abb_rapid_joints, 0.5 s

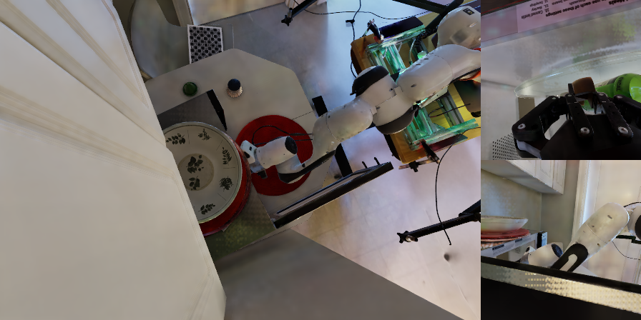R joints 12 82 -10 -62 13 201 10, 890 62 98, 85 -2 -53, 9 99 12, 24. Camera 842 193 1249, -5 -14 -99, -94 35 0
MoveAbsJ [12.2,82.2,-10.5,-61.8,12.7,201.5,9.7], vmax, fine, tool0;
g_MoveTo 23.8;

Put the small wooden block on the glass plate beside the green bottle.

g_MoveTo 40.5;
